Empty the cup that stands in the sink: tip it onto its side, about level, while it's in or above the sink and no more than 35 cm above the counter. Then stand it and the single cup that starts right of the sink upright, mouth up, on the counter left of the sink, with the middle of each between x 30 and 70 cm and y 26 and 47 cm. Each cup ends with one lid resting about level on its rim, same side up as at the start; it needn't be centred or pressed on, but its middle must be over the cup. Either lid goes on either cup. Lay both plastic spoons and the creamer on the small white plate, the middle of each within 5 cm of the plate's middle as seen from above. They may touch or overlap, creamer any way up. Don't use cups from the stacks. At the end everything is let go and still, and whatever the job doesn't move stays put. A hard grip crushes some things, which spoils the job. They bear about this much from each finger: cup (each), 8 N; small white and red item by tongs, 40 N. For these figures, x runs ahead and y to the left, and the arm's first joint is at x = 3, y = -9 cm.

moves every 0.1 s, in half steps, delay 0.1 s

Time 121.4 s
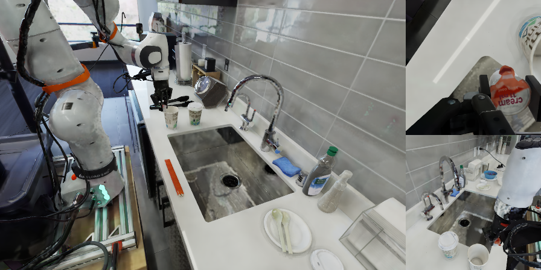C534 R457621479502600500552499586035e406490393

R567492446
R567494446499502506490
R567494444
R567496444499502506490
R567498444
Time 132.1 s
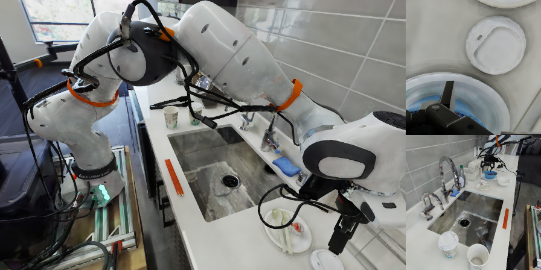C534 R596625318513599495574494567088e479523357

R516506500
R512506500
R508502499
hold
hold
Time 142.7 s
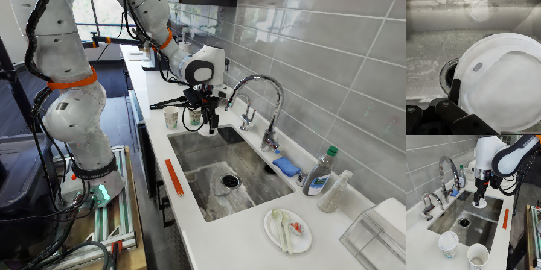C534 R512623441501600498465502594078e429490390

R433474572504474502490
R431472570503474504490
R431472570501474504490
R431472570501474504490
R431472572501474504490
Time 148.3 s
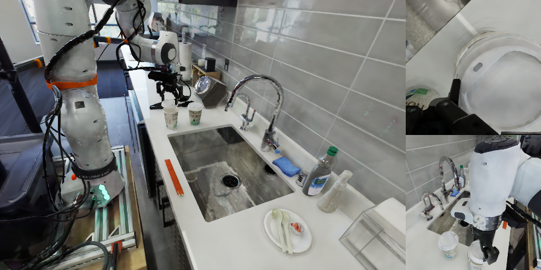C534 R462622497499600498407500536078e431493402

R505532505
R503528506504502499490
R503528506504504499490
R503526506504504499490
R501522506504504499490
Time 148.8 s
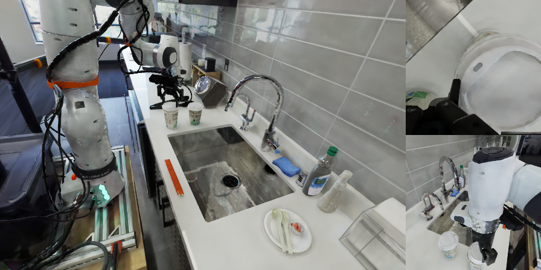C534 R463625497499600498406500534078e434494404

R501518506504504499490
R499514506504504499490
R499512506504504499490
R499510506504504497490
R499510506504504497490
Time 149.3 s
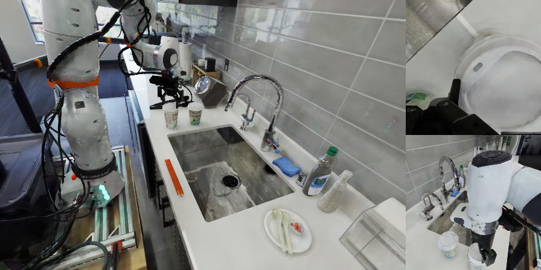C534 R463627497499600498406500535078e435495405

R500510504
R498508502
R498504500
hold
hold
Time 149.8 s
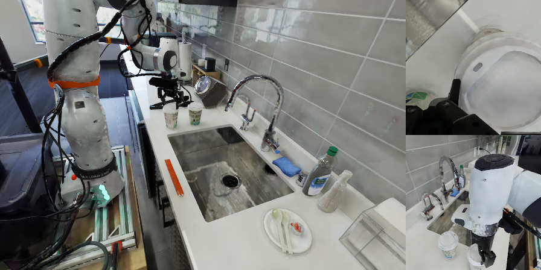C534 R463628498500600500407500536078e435495405

hold
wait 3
R500498500500500500514
R500498498500500500510
R500498498500500500510
R502498498
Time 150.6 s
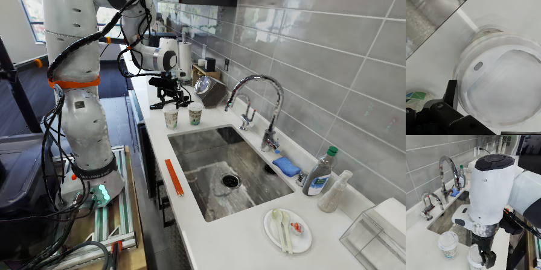C534 R463628498500600500407500536086e435495405

hold
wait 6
R498460500
R498424500
R498386498
R497360496
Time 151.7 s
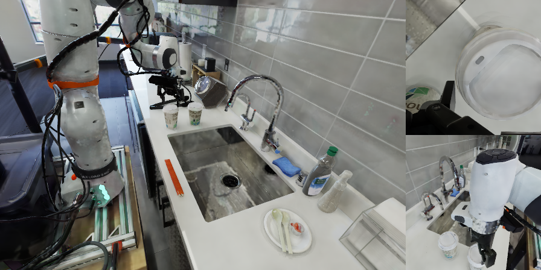C534 R463624498501600501407500537088e432494403

R494358497
R492366497
R492410497
R490450499499498506500
R492482499499498508500
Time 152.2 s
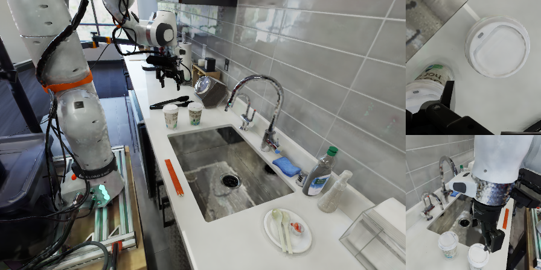C534 R464601498504600501407503537088e420490395

R492498501497498510500
R492502501497498510500
R492500503499498510500
R495500505499498508500
R499498508499498506500
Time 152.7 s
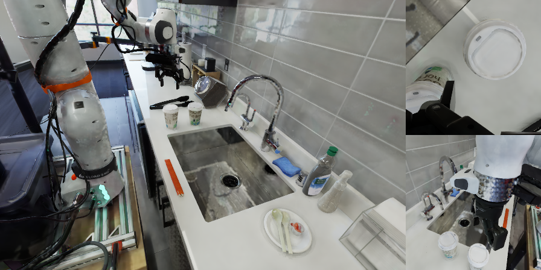C534 R463600497502600500407502537088e419490394

R499500508
R499500506
R498502504
hold
hold
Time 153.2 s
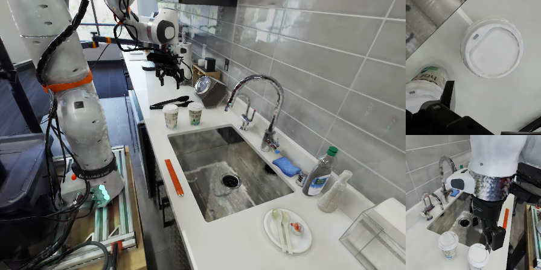C534 R463600498500600500407500536088e420490395

hold
hold
hold
hold
hold
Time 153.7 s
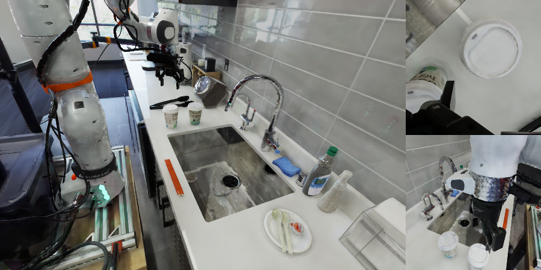C534 R463601498499600500407500536088e420490395

hold
hold
hold
hold
hold
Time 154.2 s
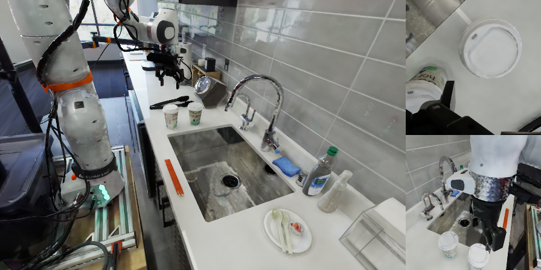C534 R463601498499600500407500536088e420490395

hold
hold
hold
hold
hold
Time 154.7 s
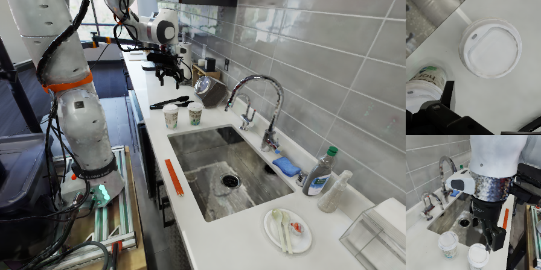C534 R463600498499600500407500536088e420490395

done
